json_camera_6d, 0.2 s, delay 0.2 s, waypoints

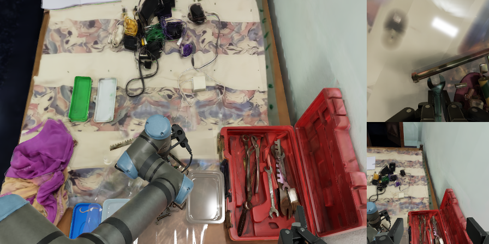R 200 121 414, 17 -50 85, 98 7 -16, 88. L -82 142 1187, -1 42 91, 49 79 -36, 14. Camera 1153, 0 -42 -91
{"right": {"position": [0.200, 0.121, 0.414], "rotation": [-0.017, -0.861, -0.509, 0.985, 0.073, -0.157], "gripper": 0.088}, "left": {"position": [-0.082, 0.142, 1.187], "rotation": [0.871, -0.442, 0.214, 0.491, 0.792, -0.363], "gripper": 0.014}}

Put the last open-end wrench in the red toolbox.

{"right": {"position": [0.200, 0.121, 0.414], "rotation": [-0.017, -0.861, -0.509, 0.985, 0.073, -0.156], "gripper": 0.088}, "left": {"position": [-0.086, 0.114, 1.145], "rotation": [0.871, -0.442, 0.215, 0.492, 0.791, -0.364], "gripper": 0.000}}
